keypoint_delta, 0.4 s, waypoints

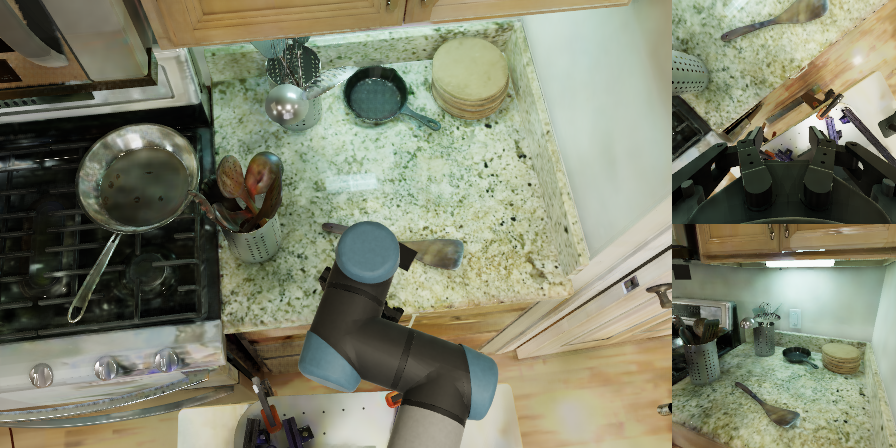R 37 943 237, -1 100 1, 86 1 -51, 56. Camera 1227, 0 93 38, 100 0 0

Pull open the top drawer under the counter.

R543604497547499493457498560
